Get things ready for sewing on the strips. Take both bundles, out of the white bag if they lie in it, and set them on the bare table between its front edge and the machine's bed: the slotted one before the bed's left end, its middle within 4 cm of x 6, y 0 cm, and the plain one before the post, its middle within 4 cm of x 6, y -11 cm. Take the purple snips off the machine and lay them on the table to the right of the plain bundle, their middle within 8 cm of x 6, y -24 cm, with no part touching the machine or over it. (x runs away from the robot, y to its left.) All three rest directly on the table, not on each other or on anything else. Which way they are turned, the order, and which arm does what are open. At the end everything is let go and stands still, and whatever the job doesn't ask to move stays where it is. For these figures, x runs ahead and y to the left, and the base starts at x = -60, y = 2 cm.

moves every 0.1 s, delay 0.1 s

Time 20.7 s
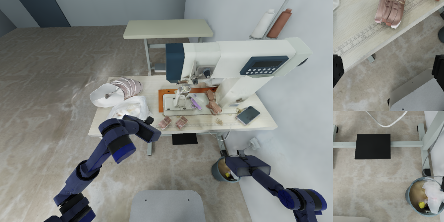C555 R589663293496573568600502503083e601632159 L481632311525588540585500447068e414627240 E500555

R461467537509504505500
R457476537508504506500
R453482538508505506500
R452486538507505506500
R452488539507505507500
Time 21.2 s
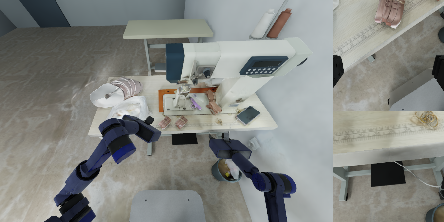C555 R568651311496562578599511496083e578633172 L481632311525588540585500447068e414627240 E500555

R459491545506507506500
R466494551505507505500
R479496558503507503500
R491498561501508501500
R497501555501506500500
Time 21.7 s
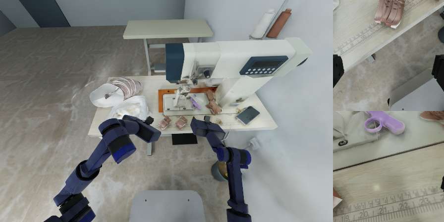C555 R551648338502555583597519485083e554628191 L481632311525588540585500447068e414627240 E500555

R500504548500503500500e504500547
R502505534e515506535
R503503523
R501502510
hold
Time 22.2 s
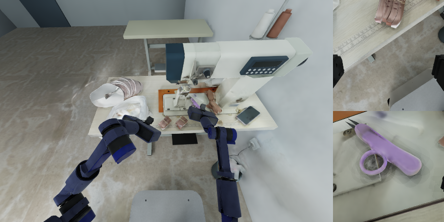C555 R551651357506556583596519481083e553626211 L481632311525588540585500447068e414627240 E500555

hold
hold
R503502510
R506504521
R505507520
R503509516
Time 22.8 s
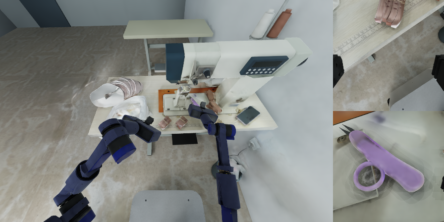C555 R552652362506555583596519481083e554626215 L481632311525588540585500447068e414627240 E500555

R501509510e510503509
R500510506e509504505
R500506503501500500494
R500501501501500500494
R500501500500500500489
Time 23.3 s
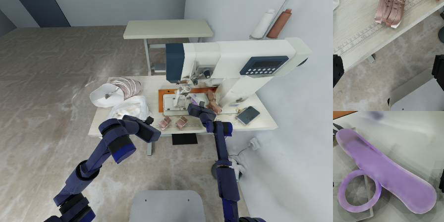C555 R553656367505554584596520481078e557627219 L481632311525588540585500447068e414627240 E500555

R500500500500500500489
R499500500500500500489
R500500500500500500489
R500500500500500500489
R500500500500500500494
